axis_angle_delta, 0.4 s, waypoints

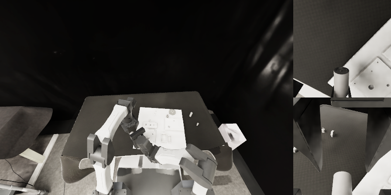R 309 109 70, 76 54 -38, 58 -82 0, 30. L 336 123 139, 8 5 -100, 57 -82 0, 55. Camera -58 20 865, 70 0 -72, -2 -100 -2

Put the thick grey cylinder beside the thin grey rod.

right position: -0.1 -0.1 -0.1; rotation: -0.62 0.78 -0.11 0.3; gripper: 0.0
left position: -0.1 0.0 -6.6; rotation: 0.64 0.33 -0.69 0.2
